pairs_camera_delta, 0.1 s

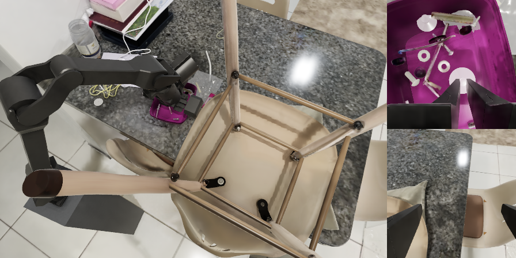R 473 22 406, 26 -34 91, 94 30 -16, 86. L -54 -83 744, 15 17 97, 90 39 -21, 5. Camera 648, 0 -46 -89

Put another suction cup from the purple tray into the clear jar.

R: position x=+0 y=+0 z=+0 rotation rx=+0.1 ry=+0.0 rz=+0.0 | L: position x=-13 y=-28 z=-34 rotation rx=+2.3 ry=-0.3 rz=-2.8 grip=-4
